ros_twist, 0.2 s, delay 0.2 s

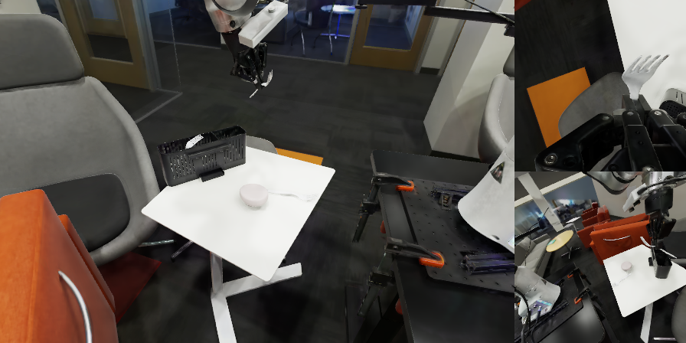R 538 -265 264, -33 -28 -90, 43 81 -41, 8. Camera 409 478 536, 13 -79 -60, -98 -19 3

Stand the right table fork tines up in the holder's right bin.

twist: {linear: {x: 0.047, y: -0.020, z: -0.005}, angular: {x: 0.31, y: 0.31, z: 0.57}}
gripper: {position: 0.000}
